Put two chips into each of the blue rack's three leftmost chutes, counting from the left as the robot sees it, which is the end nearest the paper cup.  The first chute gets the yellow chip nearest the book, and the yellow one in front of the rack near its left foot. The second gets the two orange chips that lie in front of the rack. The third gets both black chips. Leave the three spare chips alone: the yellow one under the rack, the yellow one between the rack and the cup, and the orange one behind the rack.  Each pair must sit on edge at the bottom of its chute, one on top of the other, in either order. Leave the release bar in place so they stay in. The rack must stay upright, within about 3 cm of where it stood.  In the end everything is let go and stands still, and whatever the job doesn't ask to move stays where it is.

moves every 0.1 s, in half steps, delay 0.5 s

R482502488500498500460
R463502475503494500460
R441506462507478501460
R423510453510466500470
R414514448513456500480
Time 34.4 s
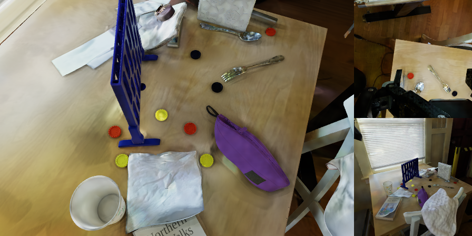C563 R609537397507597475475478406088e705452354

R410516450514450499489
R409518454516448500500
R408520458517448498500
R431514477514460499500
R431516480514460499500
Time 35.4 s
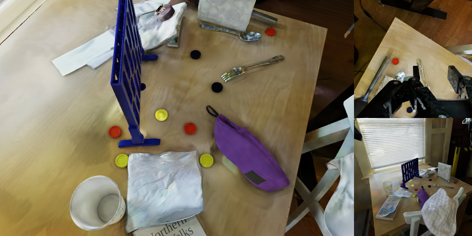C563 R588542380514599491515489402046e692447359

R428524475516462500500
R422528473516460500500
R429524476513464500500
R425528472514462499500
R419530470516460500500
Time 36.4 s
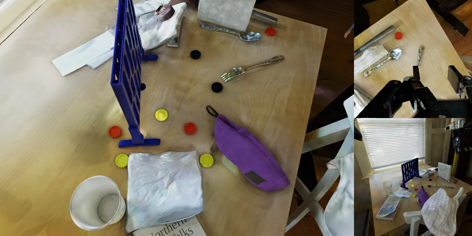C563 R568552367513598511556502417046e672445359

R417538466514458499500
R423534471513462500500
R420538466513462500500
R417542463513460500500
R423536468512464502500
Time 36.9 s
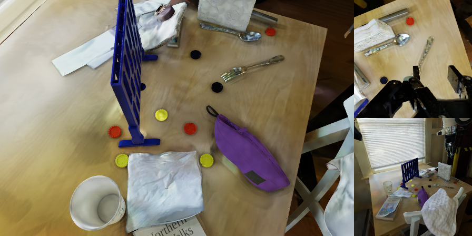C563 R558559360509597521573508433046e660445357

R421540464513462500500
R417542463514460501500
R424536467512464502500
R421542464512462502500
R418546462513458500500
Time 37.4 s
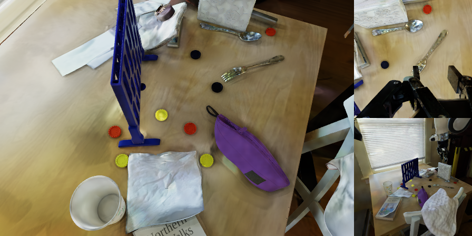C563 R547566354504595530587512452046e649448354

R426538468512462502500
R422544463513460500500
R418546462514458501500
R427540466512464502500
R424546464512462502500
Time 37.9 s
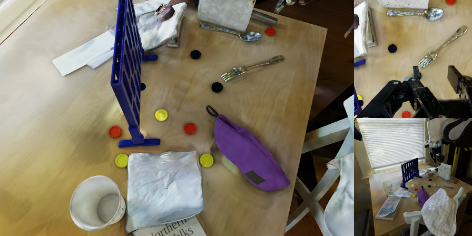C563 R536574347496593536595514474046e638452350

R421548461513458503500
R428540468512464502500
R425544465512462502500
R419548463514458501500
R430538469512464502500
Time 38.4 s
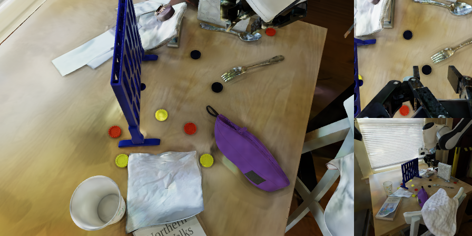C563 R526582341487590541599515498046e628457347

R428546468512460502500
R422550465513456503500
R433538474510464503500
R431544474513462503500
R426548471513456503500
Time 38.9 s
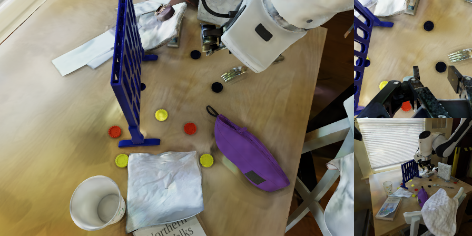C563 R517591334477587543597514522046e620464344

R418554467516448503500
R418560464516446503500
R420562468517444504500
R422562470517444504500
R426558471517444504500
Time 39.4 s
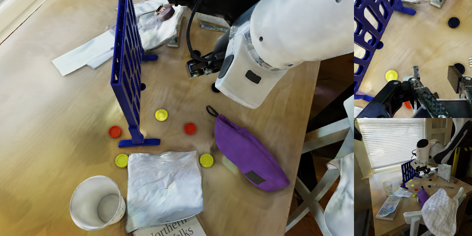C563 R508599329468584543589512544046e613471341

R431552474516446503500
R442538479513458503500
R449532484510470503500
R455526486506478505500
R459524484505482504500
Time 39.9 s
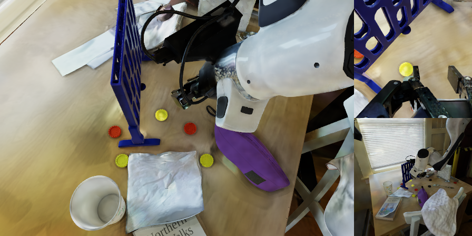C563 R499609324456581539572507569046e606480338

R462522487502486504500
R463518488502488504500
R465516489502488504500
R466516491502488504500
R469516490502488504500
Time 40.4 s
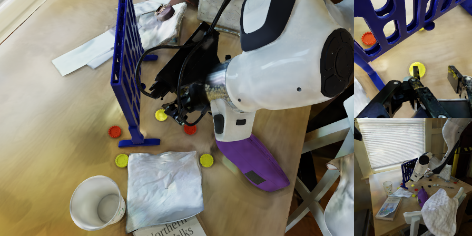C563 R492618322447578533554501584046e601488336

R471514492502490504500
R474508491502492504500
R476502491500494503500
R478498492500494503500
R479498494500494503500
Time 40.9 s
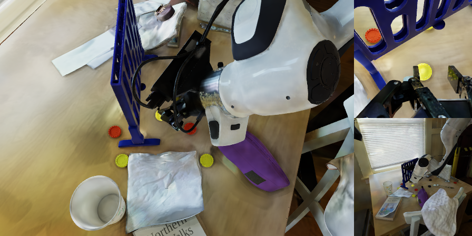C563 R489622321446578532550500587046e599492335

R482498493500494503500
R485500496
R490500497
R494500498
hold
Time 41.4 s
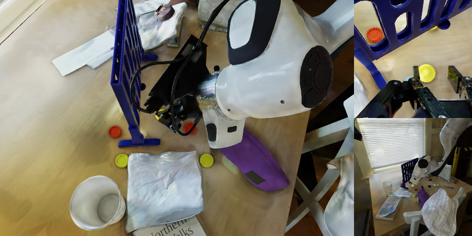C563 R488623320445578531548499587046e599494335

hold
hold
hold
hold
R501502506
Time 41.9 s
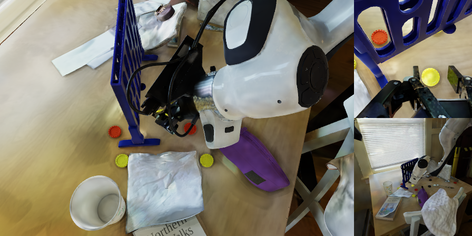C563 R486623320444577530546500589046e598496335

R500506510
R500514510
R501520506
R500526503
R500528500
R498528499
R496526499
R496518499
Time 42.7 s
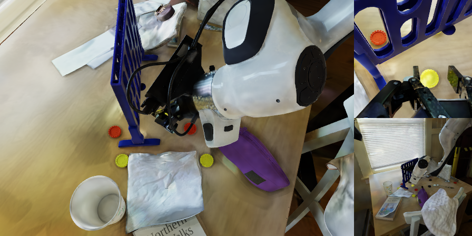C563 R486624321443577530546499589046e598496335

R496516499
R496514499
R497514497
R497514497
R498514499
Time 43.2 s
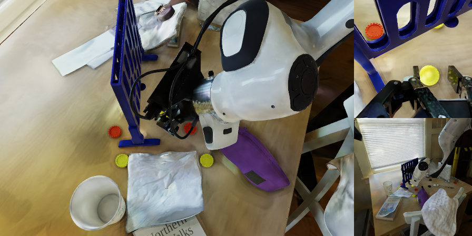C563 R486628321444577530545498589046e597499335

R498514499
R498510499
R497506497
R497504497497504503500
hold
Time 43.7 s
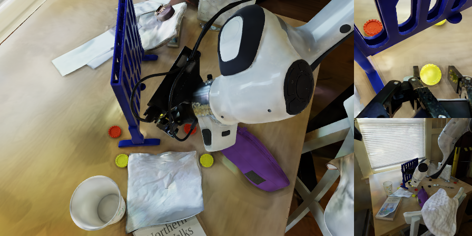C563 R486631321444577530545498589046e596501334

hold
hold
hold
hold
hold
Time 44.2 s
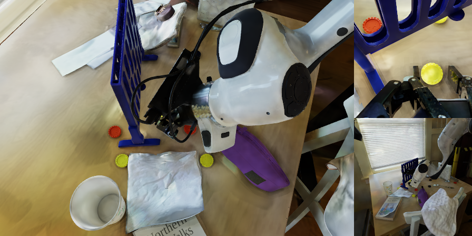C563 R486632321444577530545498589046e596502334

hold
hold
R502502501500500500460
R502502501500500500460
R502502501500500500460
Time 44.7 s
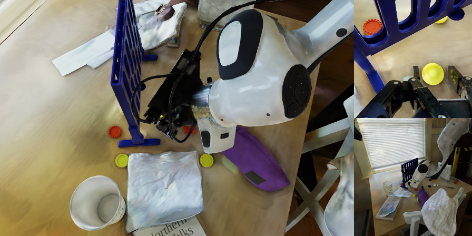C563 R486632321443577530546500589046e596503334

R504504501498500499467
R504504501498500499471
R504504501498500499471
R504504501498500499471
R504504501
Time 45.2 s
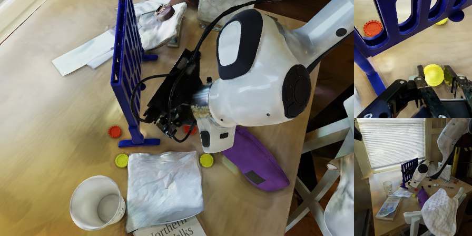C563 R485632321443576530546500589031e596503334

R504504501
R504504501
R504504501
R504488501
R504474501
R513454500496506499490
R523436500490512500490
R530418501480524502490
R540408502472534503490
R546406501467542502490
R550406499465544502490
R551408500463546501490
R550410502463546501490
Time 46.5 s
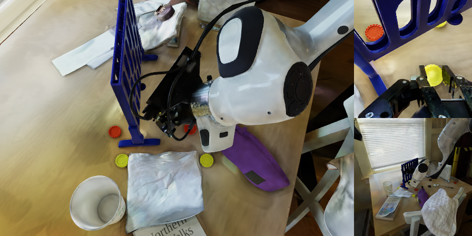C563 R485629321443576530549502587029e597501334

R550410502463546501490
R547410502463546501490
R547410499463546501490
R545410498464546499490
R544412497466546501490
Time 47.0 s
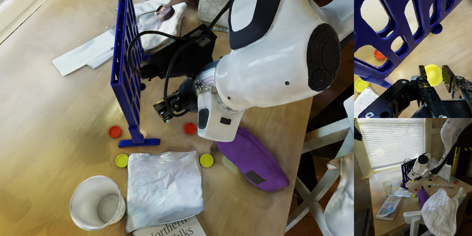C563 R487617319445579528567521571029e601490336

R542412498466544501490
R541414500466544501490
R541416500466546501490
R538416500466546501490
R538418497466544501490
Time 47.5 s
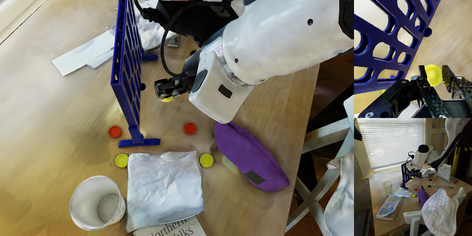C563 R490604318449583524582538543029e605480339

R537420496466544501490
R534422497466544501490
R532426495466544501490
R529428496466544501490
R528432494466544501490
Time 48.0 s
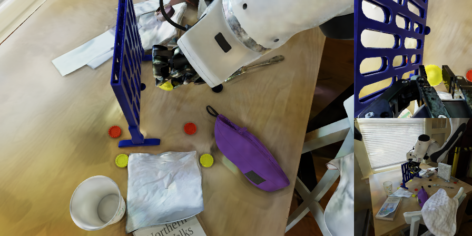C563 R491591317451585519587548510029e610473343

R526434493466542501490
R523438493466542501490
R522440492466542501490
R519444492466542501490
R515446491466542501490
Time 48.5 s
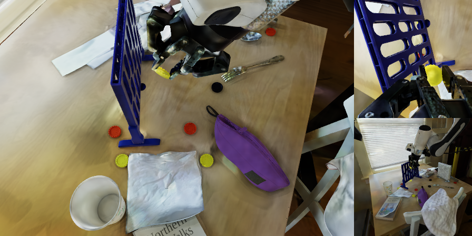C563 R490579315451586513582551474029e615468345

R510450490465542502490
R506452489465542502490
R500456487463542504490
R496458489463540504490
R489464491463540504490
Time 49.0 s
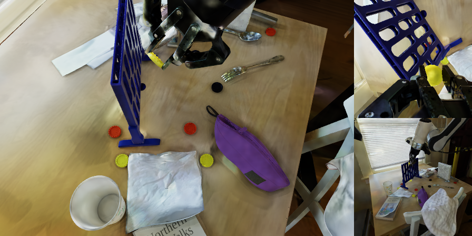C563 R489570313450586508569545443029e618465345

R485468493465542505490
R481474495465542505490
R478480492465542505490
R473490489466542503490
R467496486466542503490
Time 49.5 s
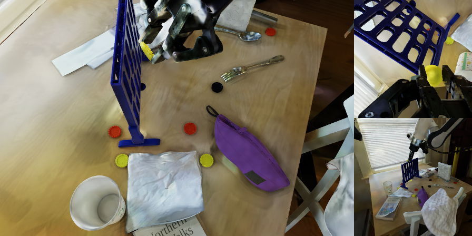C563 R486564311448586503548531418029e619464346

R467504486475532503490
R469508488480520502490
R472508490489512501490
R475506493492508501490
R477504494493506499490
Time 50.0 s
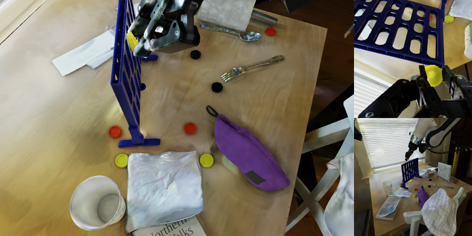C563 R482561311445583499521513403029e618465345

R481502492493506499490
R481500492496506499490
R482500493496504499490
R488498493
R494496495
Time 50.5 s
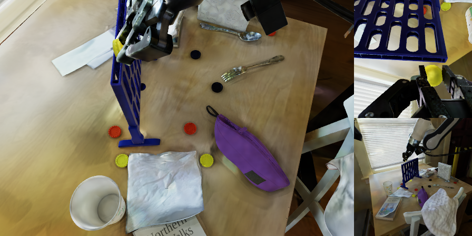C563 R477564310443582498509503400029e615468344

R497492495
R500490497
R501490496
R503492497
R503494497
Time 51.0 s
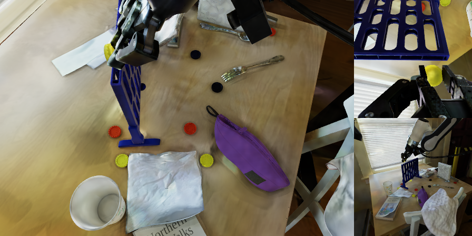C563 R474565309442582497506501400029e612471343

R504496498
R504496501
R505498504
R505498504
R505498504
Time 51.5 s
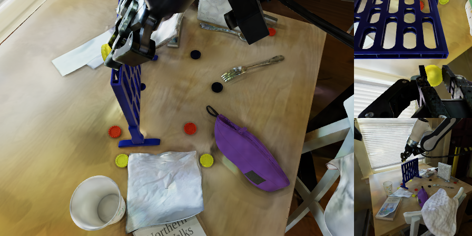C563 R473565308442581497505499400029e612471343

R505498504
R504498501
R504498501
R504498501
hold
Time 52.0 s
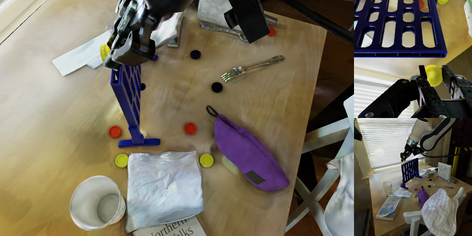C563 R473565308442582496506500400029e612471342

hold
hold
hold
hold
hold
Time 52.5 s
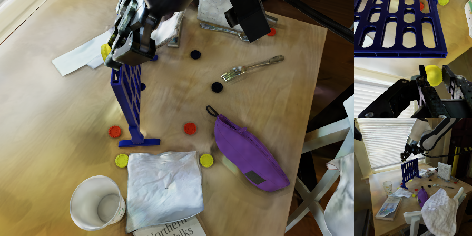C563 R473564308443582497506500400029e612471342

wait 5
R500502500
R500506500
R498510499499502502490
R498512499
R497514497
R494516495
R492516494497504503490
R489516494
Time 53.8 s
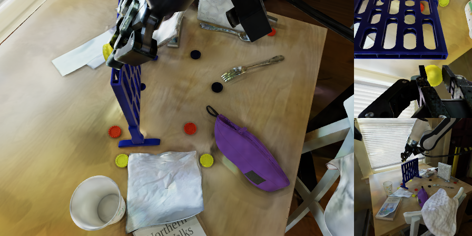C563 R473565309443582497506500400029e612471342

R488514493
R488512493
R485510493
R485510493
R485510493
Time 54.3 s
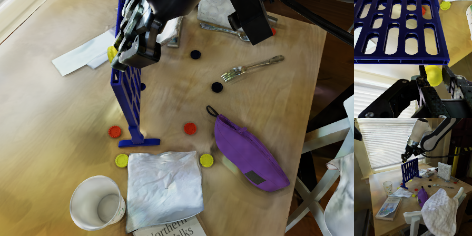C563 R475567309444583498505501400029e613471342

R485510493
R485508493
R487506494
R488500496
R490496497
R491494498
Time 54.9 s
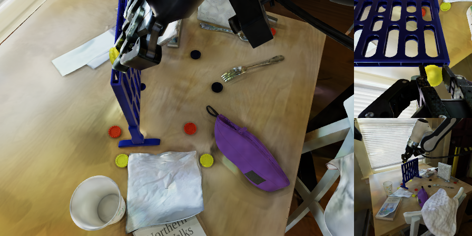C563 R475568309444583498504501400029e612471341

R494496501
hold
hold
hold
hold
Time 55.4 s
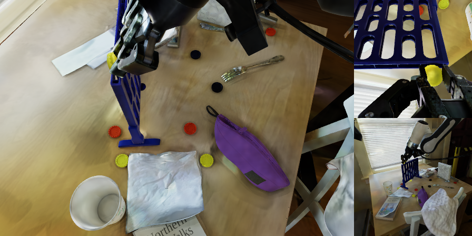C563 R474569308443582497504499400029e611472341

R502504501
R502506501
R502508501
R499508502
R497506500
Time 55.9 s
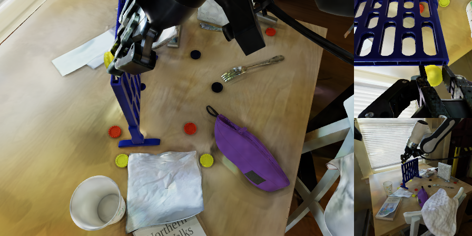C563 R473568308442582497504500400029e611473341

R497506500
R497506500
R497506500
R498504499
hold
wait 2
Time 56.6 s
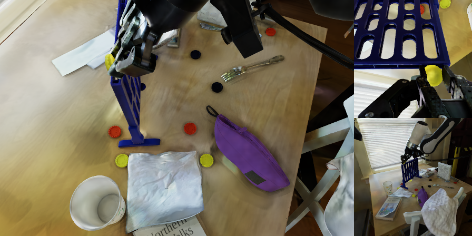C563 R473570308443582498504500400029e611473341

hold
R498500499500500500514
R498500499500500500513
R498500499500500500513
R500500500500500500507
hold
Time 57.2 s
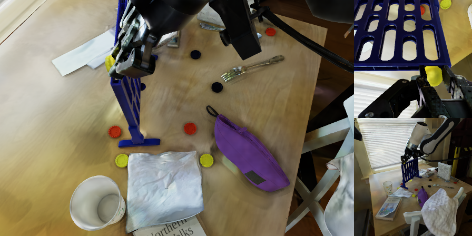C563 R473571308443582498504500400029e610474341

hold
hold
hold
hold
hold
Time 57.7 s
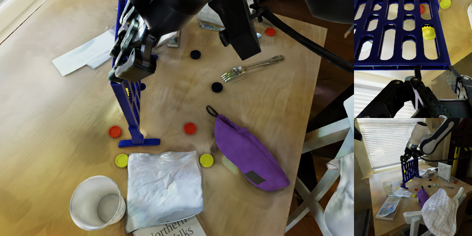C563 R472571308443582498504500400042e610474341

hold
R501492498
R501484498
R500472500
R503462500
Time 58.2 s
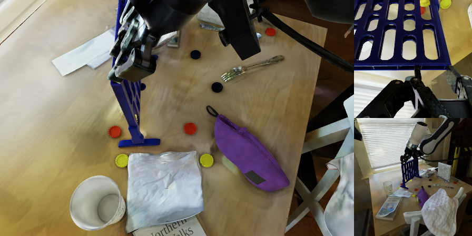C563 R472571308443582498504500400042e610474341

R530466498
R559474497
R586502490501500483500
R604528486502498468500
R593530490504498467500
R589542485501498464500
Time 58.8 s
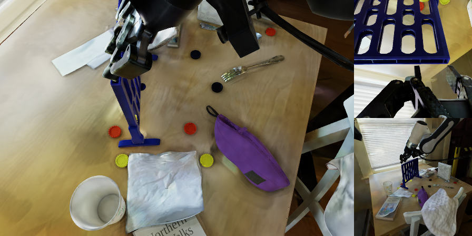C563 R471569308442581498504500400042e610474341

R588550481500496462500
R589560479500496462500
R584568476500494462500
R578574473500494462500
R574580472497494462500
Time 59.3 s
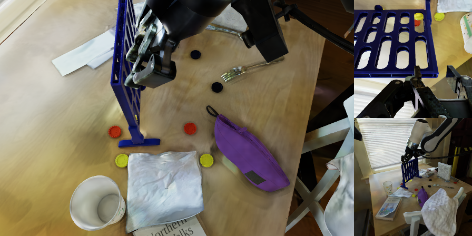C563 R480571305449586499504501400042e613470340

R565584471497494462500
R559584468496494463500
R553582466496494463500
R549582465496494463500
R547582464496494463500
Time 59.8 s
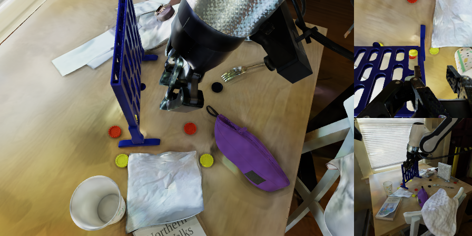C563 R493582301467594501504503400042e613471339

R543582463496494463500
R540584463495494462500
R537584463493494461500
R533578465493496464500
R524558468492496468500
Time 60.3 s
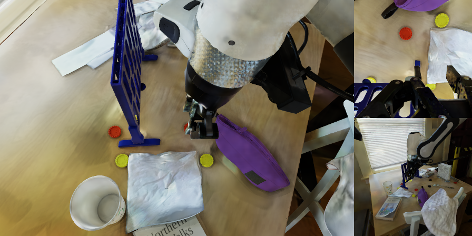C563 R503599298485599503506504400042e608478337

R518548471491496472500
R516536471491496477500
R514530473491496480500
R516526474490496481500
R515520476491496482500
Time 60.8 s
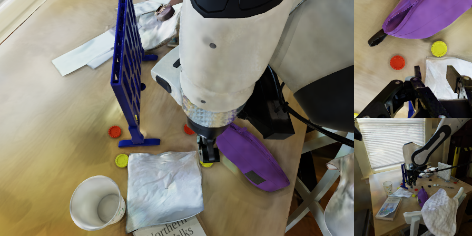C563 R510615295504600505507505400042e601489335

R515514476491498482500
R515510476490498484500
R515510476490498484500
R516510477490496484500
R516506477491496485500
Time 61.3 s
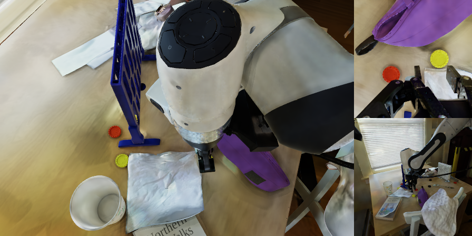C563 R511624293512599506508505400042e598498333

R515500479490496487500
R515494479490498490500
R515490479490498490500
R515488479490498490500
R515488479490498490500
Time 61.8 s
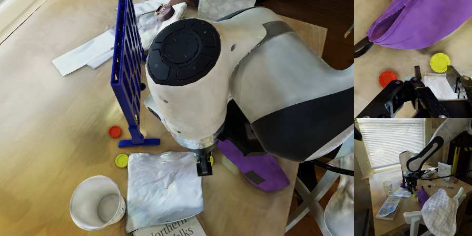C563 R511628293516599506508505400042e596503333

R511490483491498492500
R508494491494498495500
R504500498
hold
hold
